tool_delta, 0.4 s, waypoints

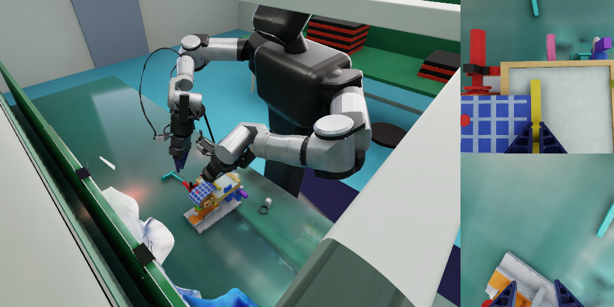R -208 714 729, -20 94 -29, 27 34 90, 33. L -68 676 636, -33 87 37, 72 -1 69, 8. Camera 871, 0 65 76, 100 0 0

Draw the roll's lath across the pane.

R519537513512519474501 L503536497500500501492
